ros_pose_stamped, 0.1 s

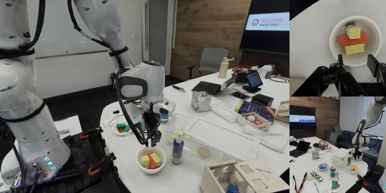R 391 -127 195, -2 -1 -100, 21 98 -2, 46. Camera 136 -516 652, 45 77 -46, 86 -51 -2
pose: {position: {x: 0.3909, y: -0.1271, z: 0.1945}, orientation: {x: -0.105, y: -0.994, z: 0.008, w: 0.011}}
gripper: {position: 0.0462}

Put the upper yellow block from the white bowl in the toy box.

pose: {position: {x: 0.3711, y: -0.1090, z: 0.1262}, orientation: {x: -0.074, y: -0.997, z: -0.001, w: -0.001}}
gripper: {position: 0.0457}
